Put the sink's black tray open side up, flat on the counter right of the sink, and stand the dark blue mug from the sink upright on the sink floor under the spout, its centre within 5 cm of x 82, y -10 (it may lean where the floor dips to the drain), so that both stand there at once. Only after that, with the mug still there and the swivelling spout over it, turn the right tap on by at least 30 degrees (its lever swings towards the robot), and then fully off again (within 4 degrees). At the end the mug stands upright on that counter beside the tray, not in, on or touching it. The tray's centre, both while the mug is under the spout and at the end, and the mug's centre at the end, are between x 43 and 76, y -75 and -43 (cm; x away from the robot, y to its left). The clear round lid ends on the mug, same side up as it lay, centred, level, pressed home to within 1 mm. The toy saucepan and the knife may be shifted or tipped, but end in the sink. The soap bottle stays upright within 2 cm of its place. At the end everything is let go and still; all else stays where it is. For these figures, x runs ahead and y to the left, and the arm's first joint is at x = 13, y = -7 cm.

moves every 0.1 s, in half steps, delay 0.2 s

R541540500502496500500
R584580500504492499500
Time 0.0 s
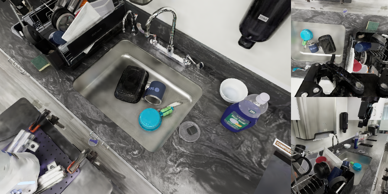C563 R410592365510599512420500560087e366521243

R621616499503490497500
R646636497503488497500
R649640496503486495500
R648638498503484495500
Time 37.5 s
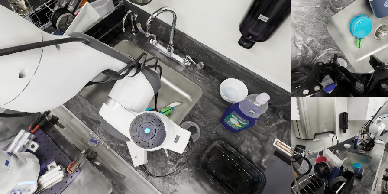C563 R511674307518594529458480589078e427528278

R367538612486436479500
R391544593487444483505
R425540564491460488500
R451544545494468491500
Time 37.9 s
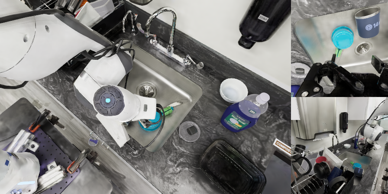C563 R490680326518594529430491571085e426529283

R476540537496476491500
R480564544498476490500
R477590555498474490500
R474614560498476490500
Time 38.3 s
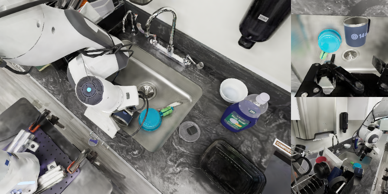C563 R479686331517594529421496561087e428533290

R477630557498478490500
R495598538498484492500
R513562519496490493500
R529528507499496494500e500526533
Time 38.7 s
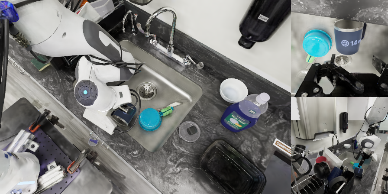C563 R472699339516594531415497553087e429539302

R534504506502498493500
R531494507502500493500
R522494507
R512496507
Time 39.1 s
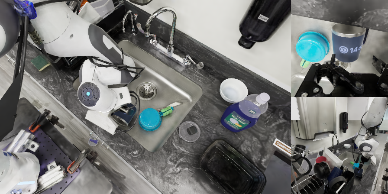C563 R473706339517594530414499551087e429545310

R503498505
hold
hold
hold
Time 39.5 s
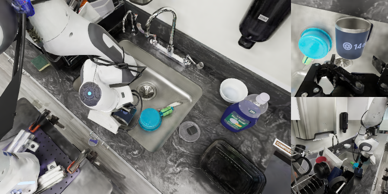C563 R475705340518594530413501550087e428545310

hold
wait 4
R498520492500496500500
R499540488
R499552486
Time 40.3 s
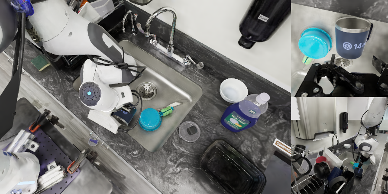C563 R475705340518593531413501550087e429545311

R497556488
R501548496e491538546
R503540503e484534545
R504532507
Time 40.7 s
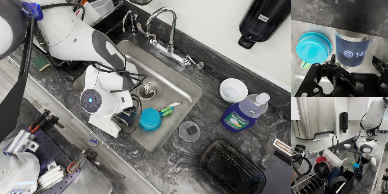C563 R474712338518593532413500549087e429549314

R500530510
R502528508
R505530503e489528532
R504524501e490522525
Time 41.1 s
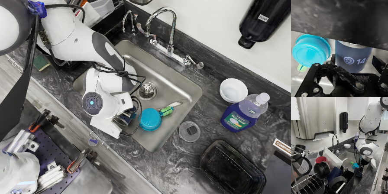C563 R474716339518593531412501547087e428552318

R502518501
R499512504
R501506504
R503504503
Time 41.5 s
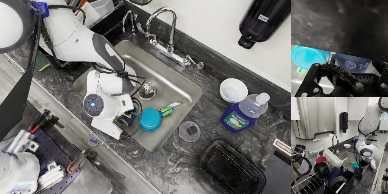C563 R475718338518593531412501547087e427554320

R502504501
R500504500
R498504499
hold
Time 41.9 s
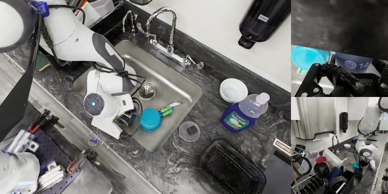C563 R475718339518593531413501549087e427555321

hold
hold
hold
hold
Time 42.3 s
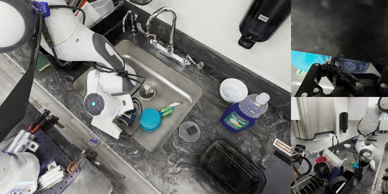C563 R475719339518593531413500549087e427555321

hold
hold
hold
R500496500500498500478
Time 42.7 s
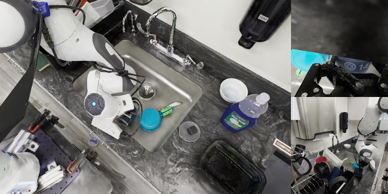C563 R475719339518593531413500549087e427555321

R500496500500498500478
R506470509505510505480
R513442517511520510480
R522418532519538518480
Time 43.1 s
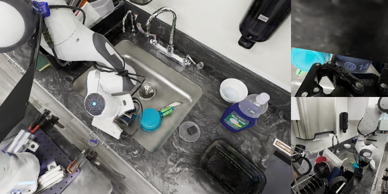C563 R475719339517594531413500549086e427554320

R532398546527550526490e521426412
R541390556535564533490e527424401
R546392559541572539490
R539406558542576545490
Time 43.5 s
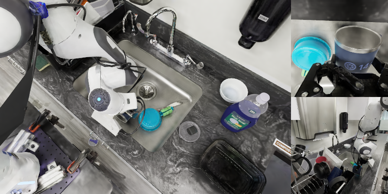C563 R479710344513593535427485567086e430550314

R537420559541576549490
R532438564542574553490
R532452570543572555490
R531468575544570559490
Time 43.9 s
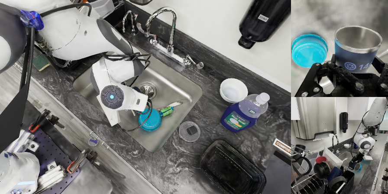C563 R486701351510589545459462583086e434545305

R532480577544570561490
R528496578543568564490
R524512579541566566490
R517524578542564568490
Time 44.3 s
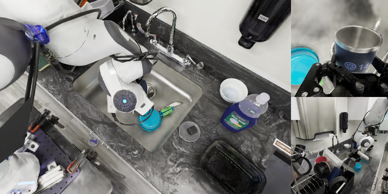C563 R491696361505580560511440579086e439546300

R514530581542564570490
R512534581542562570490
R513536583543564572490
R515536583545562573490
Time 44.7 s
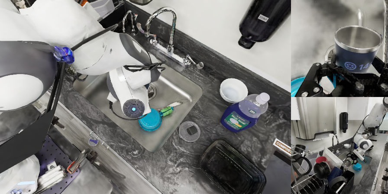C563 R491702370500570571554441559086e446554298

R516534582546562575490
R518534582546560575490e554598484
R522534581546560577490e551604483
R522534581546558577490
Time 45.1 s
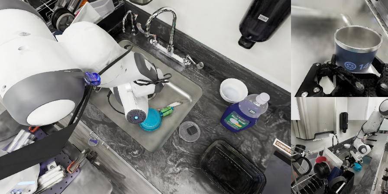C563 R490709380498558582587461530085e454566297

R524534581548558579490
R526518562538544554490
R529502542529530532490
R532486527520518514490
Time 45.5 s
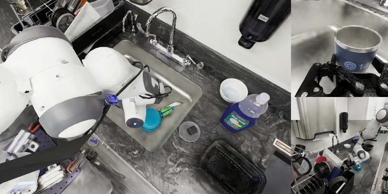C563 R489716388500545589599490505085e459578297

R532472521516514506490
R530466519513512503490
R523466519513510503490
R516474513511508501490
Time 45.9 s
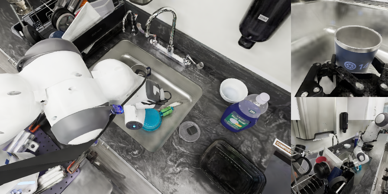C563 R491719390503540591600500497085e461584295

R509484504506504500490
R502492500
R498498499
R496500499
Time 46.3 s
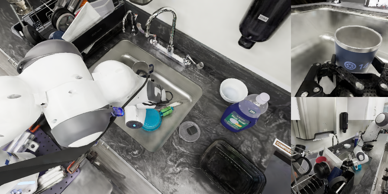C563 R494716392505536593600501494085e461584294

R494500500
R493500498
R493502498
R495502497
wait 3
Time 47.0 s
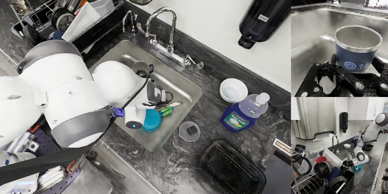C563 R493716392505536593600501494085e461584294

hold
R499514504
R499528511501498498490
R500536510
R502540510
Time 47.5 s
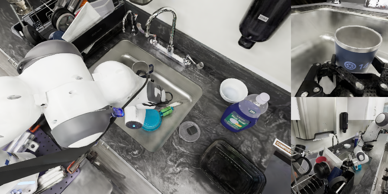C563 R493716392505536593600500494085e461585294

R505534511
R507526511
R509518510
R509514510
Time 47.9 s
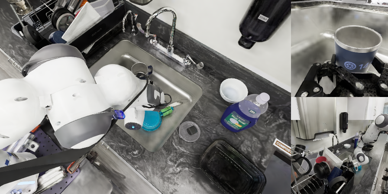C563 R492719392505536593600500494085e462587294

R508512508500498500514
R506512507
R501512504
R498510500
